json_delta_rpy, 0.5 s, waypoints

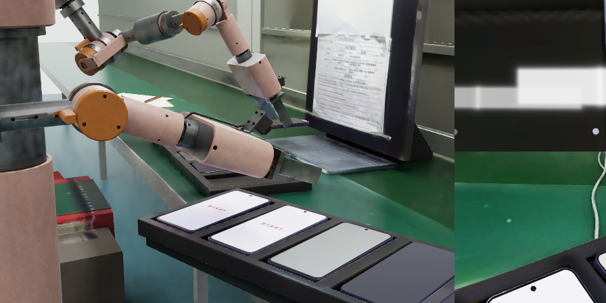R 368 -416 115, 94 -1 -35, 0 -100 2, 78. L 593 85 78, 50 -4 -86, -1 -100 3, 75. Camera -8 -1112 330, 36 90 -24, 93 -37 0

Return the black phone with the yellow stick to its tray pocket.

{"right": {"position": {"x": 0.0, "y": -0.2, "z": 0.0}}, "left": {"position": {"x": -114.1, "y": 57.5, "z": -6.9}, "rotation": {"roll": -2.7, "pitch": -0.8, "yaw": -1.8}, "grip": 0.74}}
